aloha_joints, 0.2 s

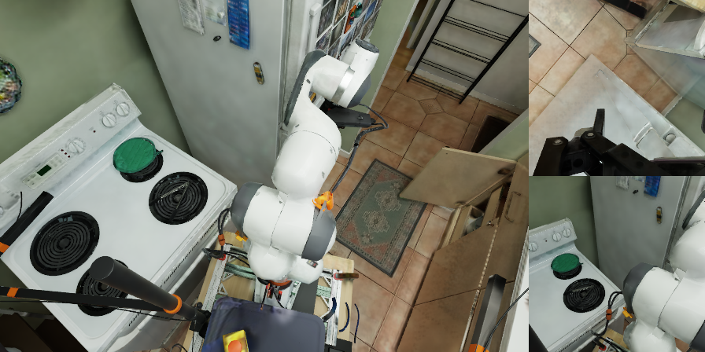R joints -14 -20 2 -117 11 89 -34, 415 -35 351, -10 19 -98, -34 91 22, 89. Camera -249 -5 1138, 50 12 -86, 24 -97 0
[-0.239, -0.351, 0.026, -2.043, 0.194, 1.560, -0.599, 1.00]

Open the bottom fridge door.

[-0.285, -0.377, 0.007, -2.150, 0.368, 1.629, -0.926, 1.00]
